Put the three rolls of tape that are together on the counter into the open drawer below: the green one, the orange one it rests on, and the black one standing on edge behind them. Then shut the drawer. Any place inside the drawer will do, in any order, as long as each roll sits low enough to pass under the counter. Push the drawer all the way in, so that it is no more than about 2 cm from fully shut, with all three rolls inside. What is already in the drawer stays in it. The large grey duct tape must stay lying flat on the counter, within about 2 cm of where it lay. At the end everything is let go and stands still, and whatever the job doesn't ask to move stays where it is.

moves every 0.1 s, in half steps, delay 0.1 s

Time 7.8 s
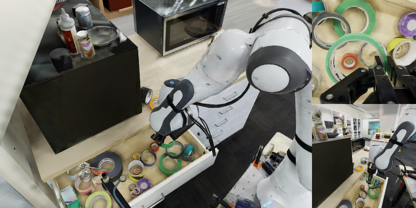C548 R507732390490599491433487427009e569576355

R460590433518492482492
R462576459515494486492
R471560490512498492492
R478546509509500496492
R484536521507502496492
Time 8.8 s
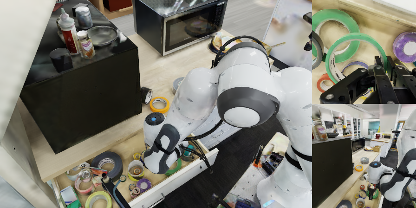C548 R503749378500600498436499423009e554588347

R488502512
R488502512
R490504512
R494504510
R498504505
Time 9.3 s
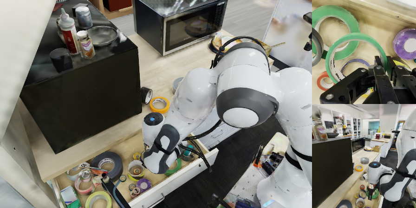C548 R501749379500600500435500424009e553589348

hold
hold
hold
hold
hold
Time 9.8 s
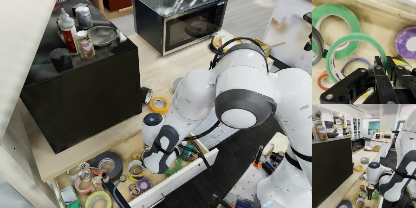C548 R501750380500600500435500424009e553590348

hold
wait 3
R495510509
R489522519
R487544522
R487562524
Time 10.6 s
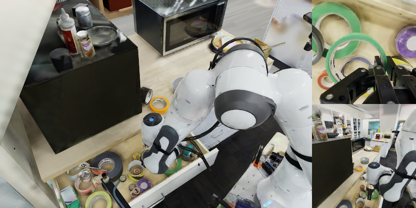C548 R500751381500600501435501424009e552592348

R493572517
R495574509
R494562501
R492550497
R490530498
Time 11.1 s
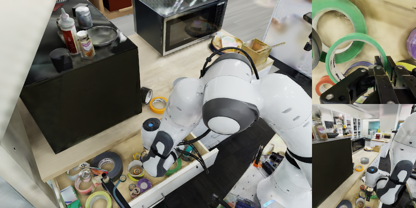C548 R501762383501600502435502424009e548599350

R490516498
R492506497495498503518
R494504496495498503518
R496502497496498502518
R499502498496498502507
